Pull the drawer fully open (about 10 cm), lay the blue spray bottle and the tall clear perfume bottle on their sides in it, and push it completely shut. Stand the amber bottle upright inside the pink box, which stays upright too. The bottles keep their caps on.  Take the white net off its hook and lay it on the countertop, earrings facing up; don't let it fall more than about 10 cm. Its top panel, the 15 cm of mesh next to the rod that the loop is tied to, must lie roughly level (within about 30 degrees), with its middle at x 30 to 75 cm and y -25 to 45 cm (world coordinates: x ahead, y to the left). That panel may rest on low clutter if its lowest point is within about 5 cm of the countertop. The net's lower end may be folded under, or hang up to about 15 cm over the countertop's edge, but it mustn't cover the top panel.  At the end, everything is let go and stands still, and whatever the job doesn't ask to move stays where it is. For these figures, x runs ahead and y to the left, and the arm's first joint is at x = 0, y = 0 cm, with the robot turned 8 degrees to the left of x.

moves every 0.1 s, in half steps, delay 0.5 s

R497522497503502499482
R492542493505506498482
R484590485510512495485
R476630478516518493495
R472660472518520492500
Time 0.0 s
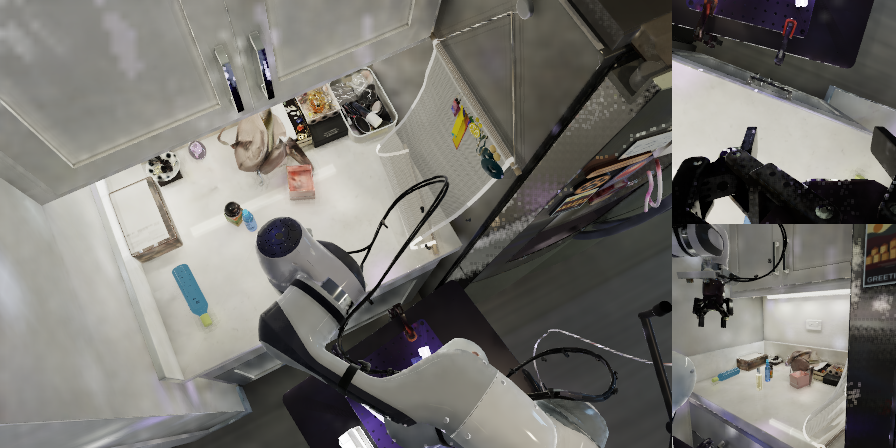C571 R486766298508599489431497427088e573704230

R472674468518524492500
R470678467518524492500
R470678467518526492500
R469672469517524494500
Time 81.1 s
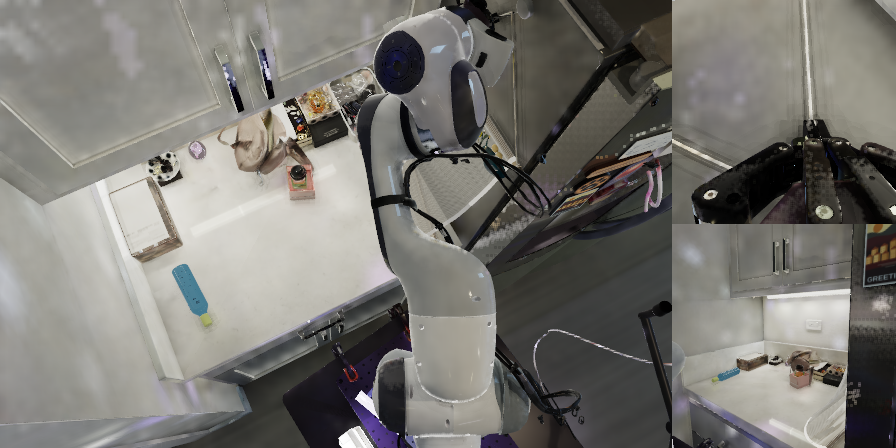C571 R567677403554554564462448576003e541697255

R481470456501498486497
R489472418499500491497
R501476387499500497497
R511480378497500501497
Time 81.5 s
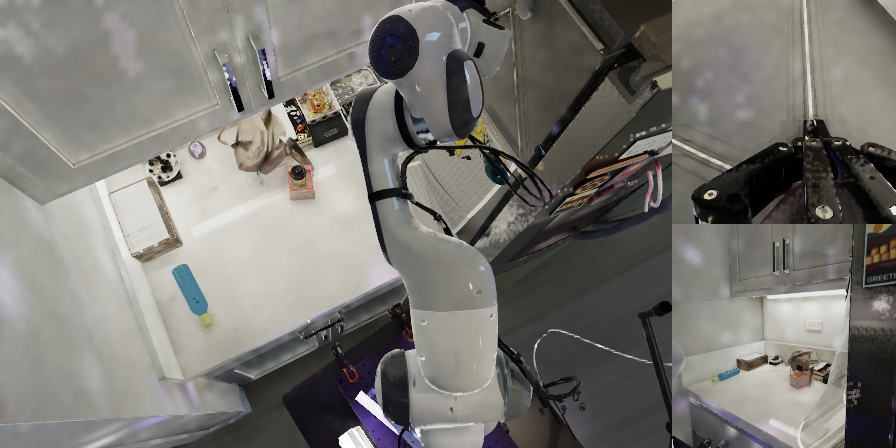C571 R566675402555556561461452579003e541697257

R520484377496500505497
R516488410
R508494441
R500496466
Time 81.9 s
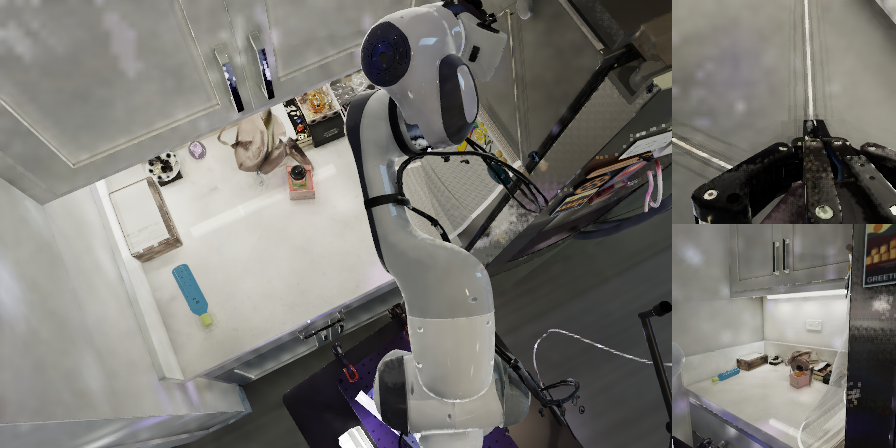C571 R564674397557554562460452578003e540697252

R497496480494498500497
R496492483494496498497
R496488483
R498486484
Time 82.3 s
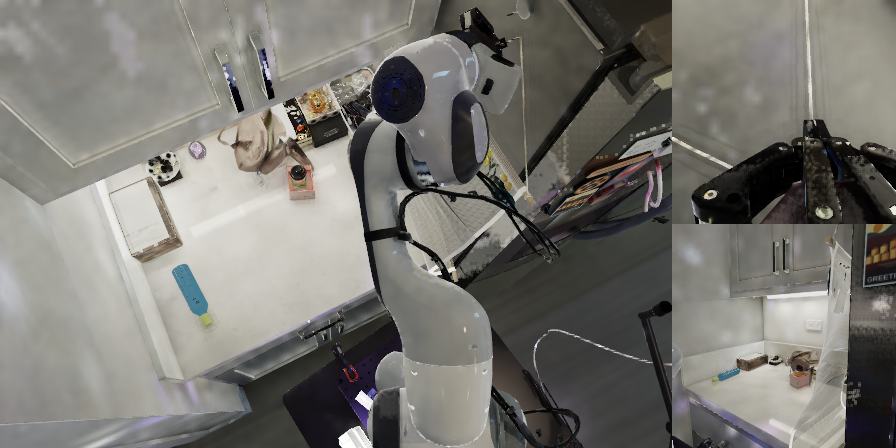C571 R567672385556555562462451578003e538698243

R499486487
R499490491
R501492498
R501496503
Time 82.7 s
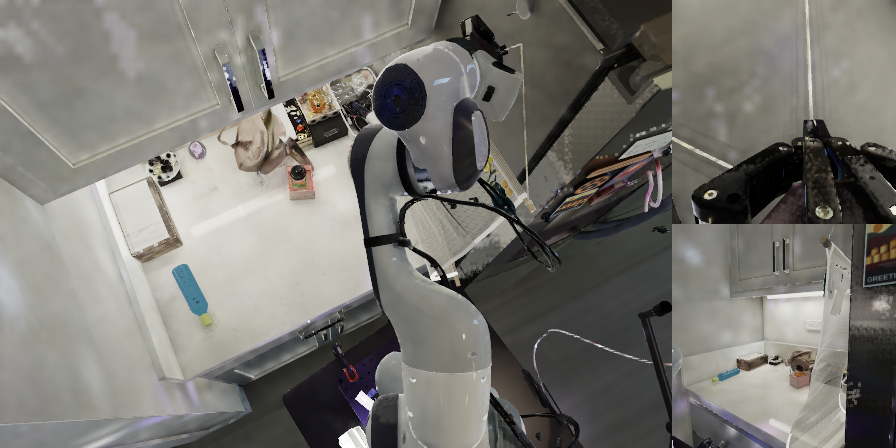C571 R567673384556556561462452579003e538699241

R502498505
R502498507
R502498507
R502498507
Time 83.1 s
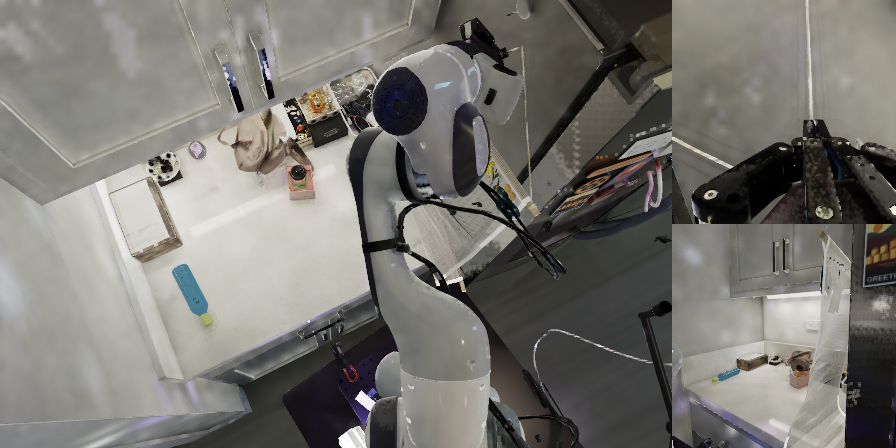C571 R566672381556556561460453579003e538699240

R502500505
hold
hold
hold
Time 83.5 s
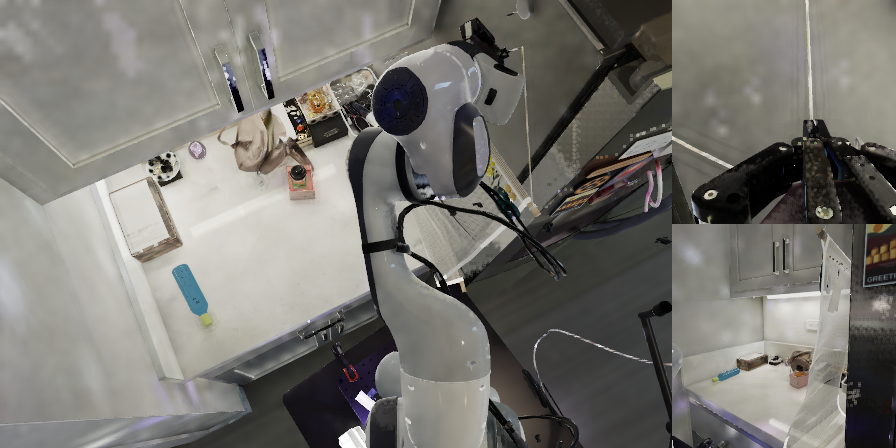C571 R566672381555557561461453579003e538699240

hold
hold
R484498492499502502497
R472498485498502506497
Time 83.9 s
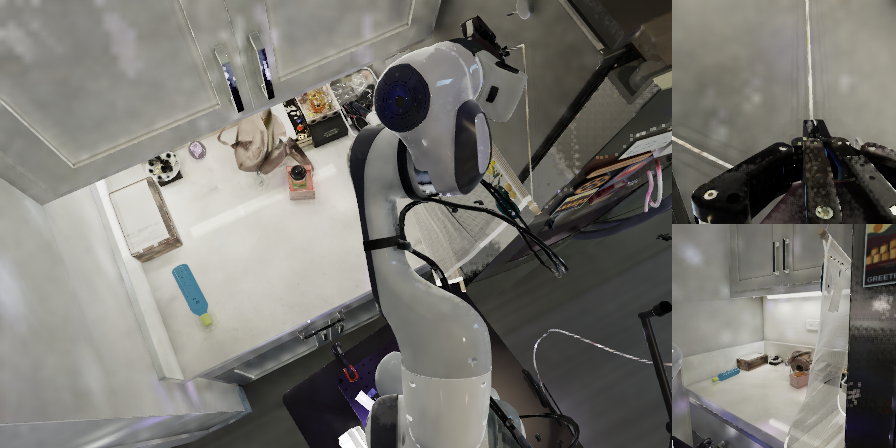C571 R567672382555557561461453579003e538699240

R440500466494502510497
R414504451492504516497
R382508434489504523497
R358514423486506529497
R345520418485506533497
R341522417485506537497
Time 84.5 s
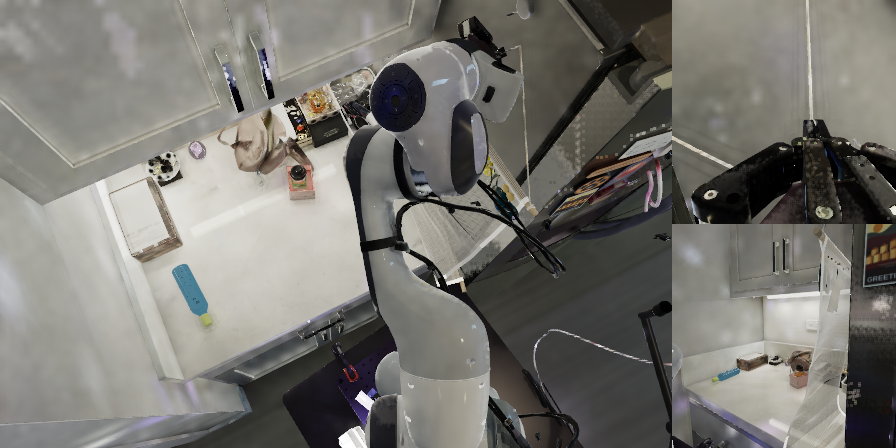C571 R564672380555559560461454580003e537699240

R342526421485506539497
R344526426485508539497
R345526429484508541497
R343526430484508541497
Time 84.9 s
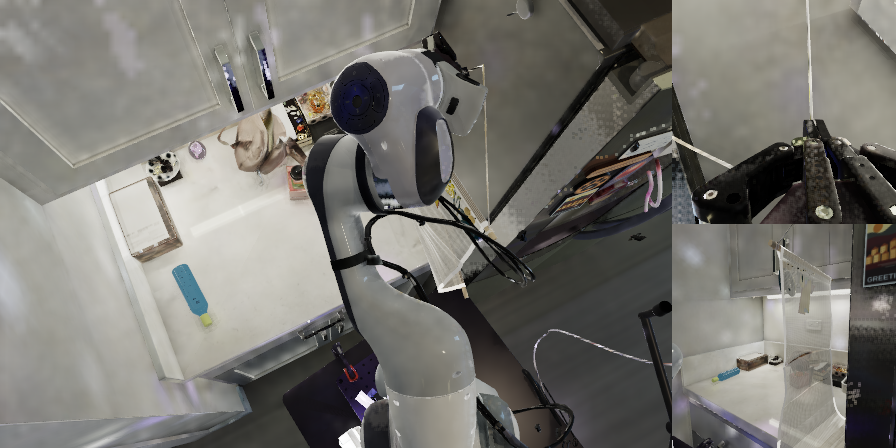C571 R547673371549568555467456583003e536699241

R343528430484508541497
R345528431484508541497
R350534433485508537497
R356538435487508534497
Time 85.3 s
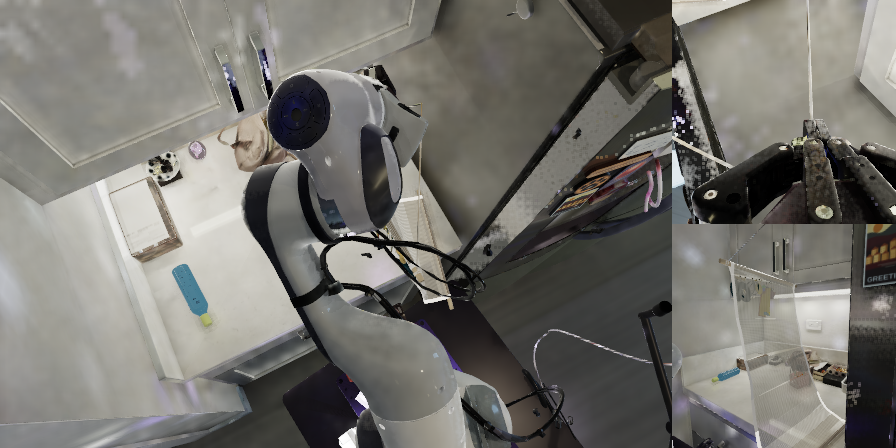C571 R520678356536581547477459588003e534699242

R369548440490508526497
R377558446493508519497
R409566458495508513497
R436574473498510510497
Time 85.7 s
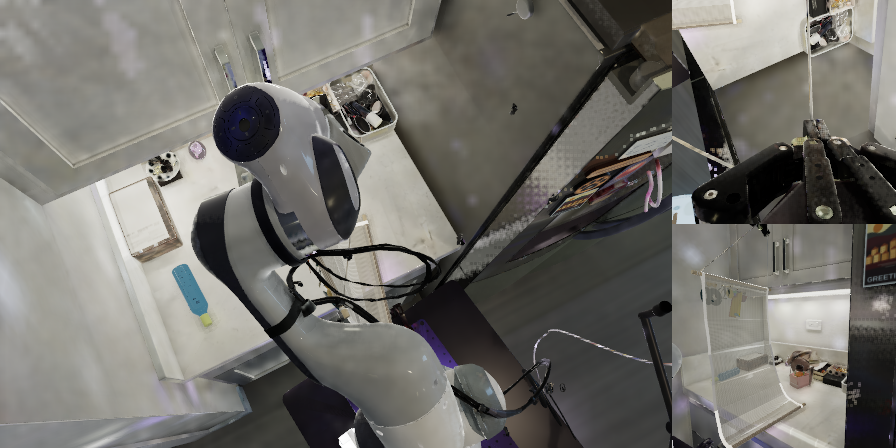C571 R496683345521589540485463592003e533699246

R482580497502510507497
R521586517505510504497
R567592533508510501497
R597596542509508499497
